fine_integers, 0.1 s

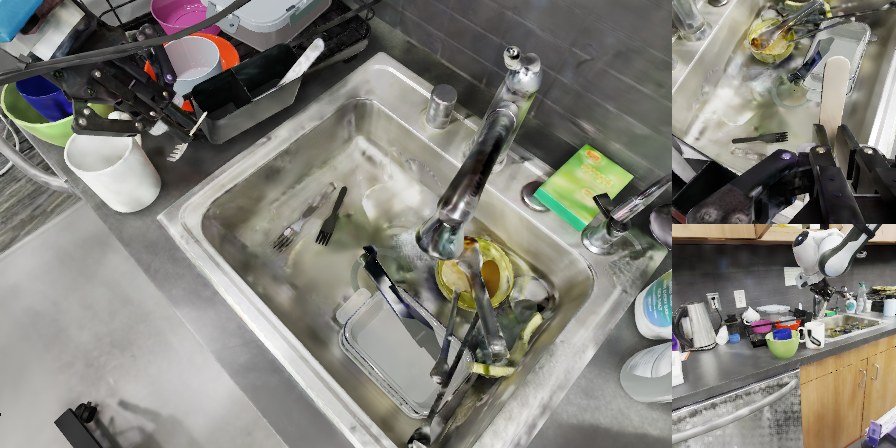R 537 -36 198, 29 -66 -70, -95 -30 -11, 12. Camera 417 -356 560, 34 30 -89, 65 -76 0
53662,-3604,19798,20536,-15836,9650,1244

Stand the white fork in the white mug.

52065,-270,22783,20448,-13999,10742,12
